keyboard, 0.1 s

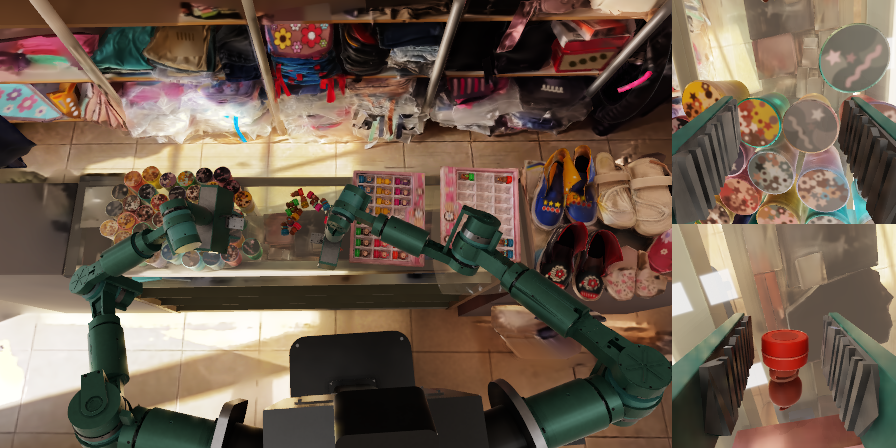R -28 1253 330, -9 99 9, 19 -7 98, 34. L -269 1135 353, 19 97 17, -9 19 -98, 49. Camera 1272, -1 95 30, 100 1 0

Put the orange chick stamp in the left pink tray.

R> a1 x7
